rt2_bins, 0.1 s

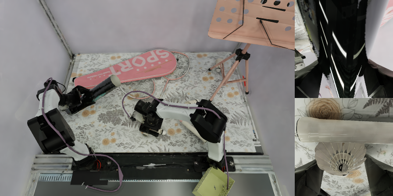R 175 -24 19, 2 10 -99, 96 -29 -1, 66. L 312 330 136, 42 -47 -77, 90 35 27, 66. Camera -175 -1 955, 51 3 -86, 1 -100 -3

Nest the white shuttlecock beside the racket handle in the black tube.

0 128 128 128 128 128 128 62 128 128 128 128 128 128 182
